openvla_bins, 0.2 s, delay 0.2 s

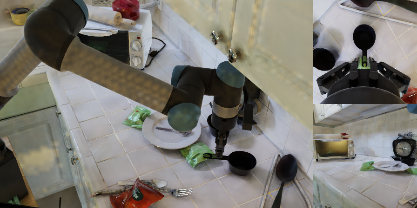R 199 140 1146, 0 78 62, -22 61 -76, 34. Camera 903, -1 -78 -62

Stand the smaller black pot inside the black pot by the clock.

128 131 130 128 128 128 101
